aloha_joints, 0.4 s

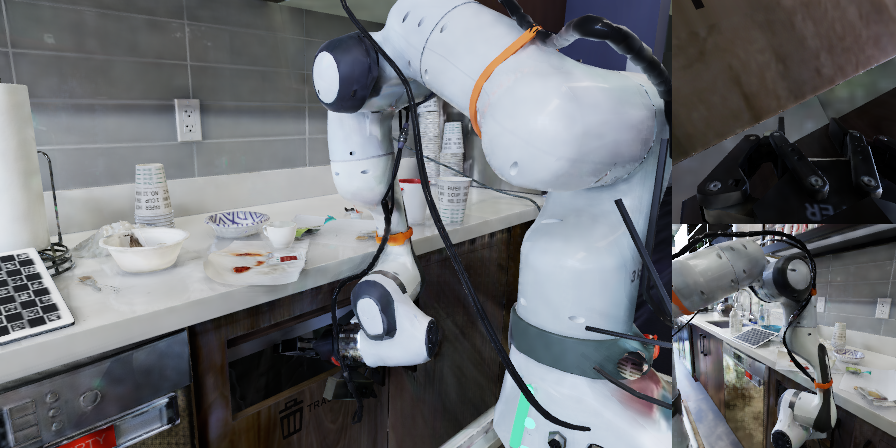R joints -5 62 -8 -122 151 102 -148, 581 -32 -222, 90 29 -32, -13 88 45, 52. Camera -182 486 270, 74 -64 -23, -66 -75 0
[-0.093, 1.074, -0.132, -2.132, 2.643, 1.786, -2.575, 0.60]

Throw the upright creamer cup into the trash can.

[-0.091, 1.057, -0.132, -2.146, 2.646, 1.793, -2.577, 0.60]
